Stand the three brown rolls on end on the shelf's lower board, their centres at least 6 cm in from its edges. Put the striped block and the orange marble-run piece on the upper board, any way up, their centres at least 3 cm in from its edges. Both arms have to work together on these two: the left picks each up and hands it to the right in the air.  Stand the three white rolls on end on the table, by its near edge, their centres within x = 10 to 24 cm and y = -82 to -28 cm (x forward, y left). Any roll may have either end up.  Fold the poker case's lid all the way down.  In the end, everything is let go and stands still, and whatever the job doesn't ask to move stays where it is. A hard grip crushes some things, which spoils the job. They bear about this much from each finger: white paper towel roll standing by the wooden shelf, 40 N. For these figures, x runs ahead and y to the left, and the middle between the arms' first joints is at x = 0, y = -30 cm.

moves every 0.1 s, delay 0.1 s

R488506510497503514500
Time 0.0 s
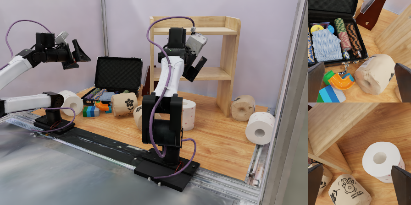C523 R533563495536524590578544456091 L417568551558513580575454453091

R477512520495506528500
R461520536490507534500
R455520545487509534500
R451520548488512524500
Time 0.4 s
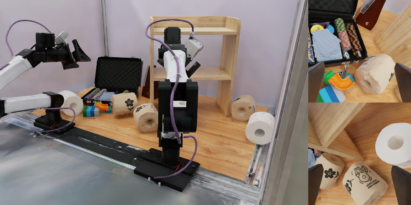C523 R523570502528541587569555453091 L417568551558513580575454453091

R449519548489513516500
R446518544492511504500
R445515542494509495500
R442514538498505485500
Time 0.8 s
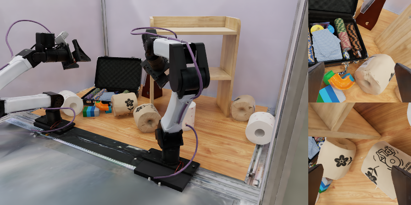C523 R503582517523562575561552440091 L417568551558513580575454453091

R440510536502501479500
R437512533506497471500
R436512532508494466500
R437513528510492461500
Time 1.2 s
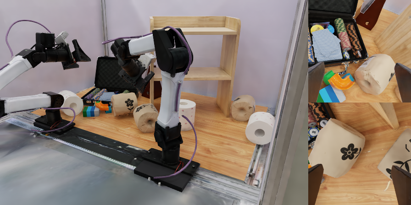C523 R477595527531560574577530443091 L417568551558513580575454453091

R440513525510490457500
R451511519509489454500
R460509514508489451500
R471504511507491451500
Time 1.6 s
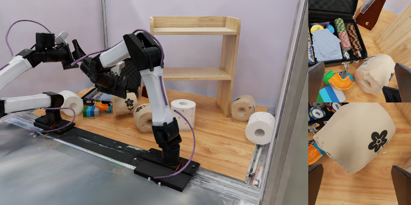C523 R458605532538547580590502456091 L417568551558513580575454453091

R475500509506492451500
R478497508506494456500
R479496507506496461500
R496497507505498472500
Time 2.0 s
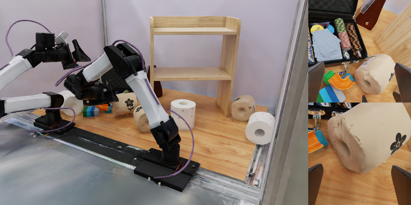C523 R449614534544529585587464467091 L417568551558513580575454453091

R511499508504500481500
R520492508506502487500
R521485507508503490500
R515475509509504494500
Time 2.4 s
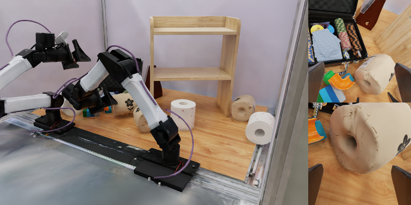C523 R450621535546521587579445472091 L417568551558513580575454453091

R508469507510504498500
R504467505509503500500
R505470503508503500500
R506473501507503499500
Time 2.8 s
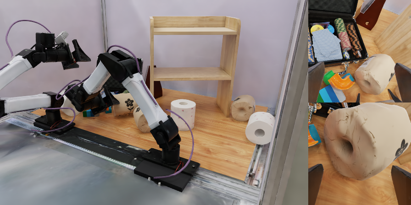C523 R450620536546518587578445470091 L417568551558513580575454453091

R506475501506504499500
R506478500505503499500
R505485500503503499500
R503492500
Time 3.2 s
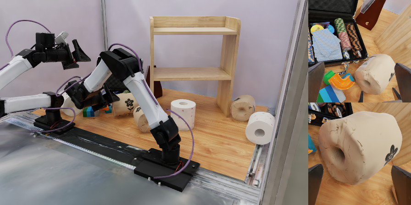C523 R451613536548513587577447465091 L417568551558513580575454453091

R502499500
R500502501
R497502502
R496502502
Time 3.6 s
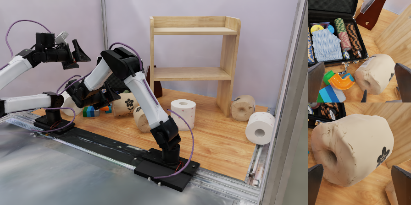C523 R453613536549512586575445464091 L417568551558513580575454453091

R497502502
R498505501
R499506500
R500506500
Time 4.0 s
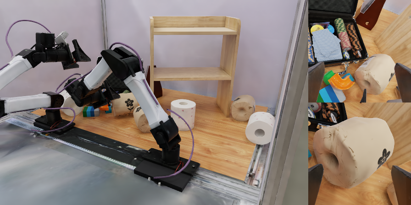C523 R452612536549512586576447464091 L417568551558513580575454453091

R500506500
R500506500
R499505500
R500505500
R500505500
R499504500
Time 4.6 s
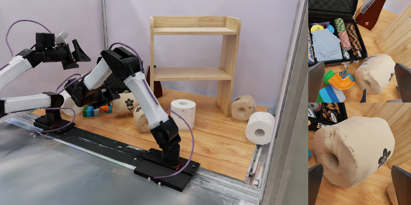C523 R452612536549512586576447464091 L417568551558513580575454453091

R499503500
R499502500
hold
hold
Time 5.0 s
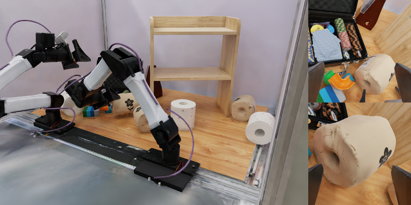C523 R452613536549512586576446464091 L417568551558513580575454453091

hold
R500500506500498502500
R502500512501496503500
R509503513501496502500
R515502511501497501500
R515496510502498502500
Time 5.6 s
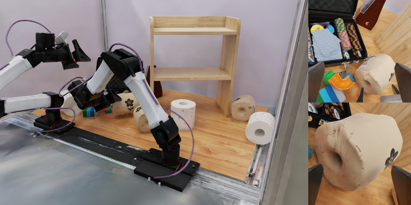C523 R454617539548513587576445466091 L417568551558513580575454453091

R513491509502498503500
R513491508502498503500
R513490507502498502500
R513489506502499502500
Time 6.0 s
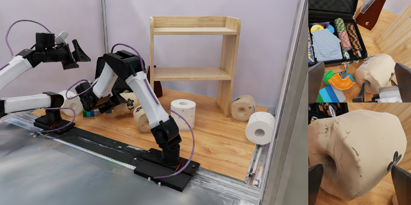C523 R459620542547514587577445467091 L417568551558513580575454453091

R513490505
R513489504
R513488503
R512489503
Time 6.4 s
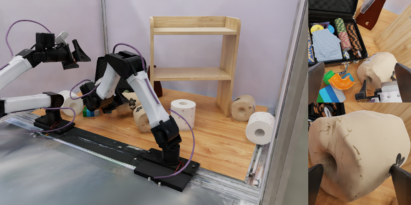C523 R462621543547513587577445467091 L417568551558513580575454453091

R513490503
R511492503501500501482
R510493503501500501482
R508491503501500501469
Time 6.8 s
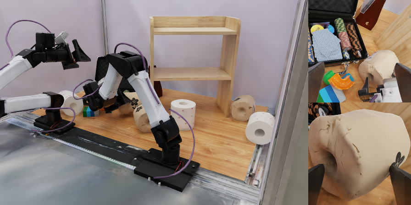C523 R464620544548513587576445466078 L417568551558513580575454453091

R509492504501500501479
R508494503500499501460
R505496503499498501460
R503497503500497502460
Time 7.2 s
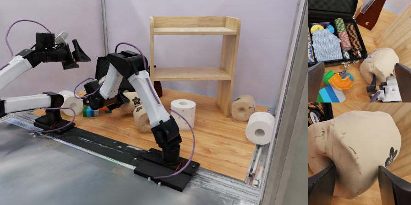C523 R466618544551510585574444463052 L417568551558513580575454453091

R500498504500496504460
R499498504500495504460
R498499504500495505460
R498499504500495505460
